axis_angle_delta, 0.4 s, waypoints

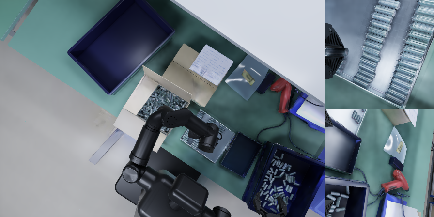R 260 -445 290, 74 32 -59, 39 -92 0, 108. L 378 -62 89, 24 -26 -94, 93 32 15, 13. Camera 274 252 1513, 4 3 -100, 55 -83 0

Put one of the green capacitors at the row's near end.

left position: 0.6 -4.6 -4.8; rotation: 0.06 -0.17 -0.98 17.1; gripper: 0.6
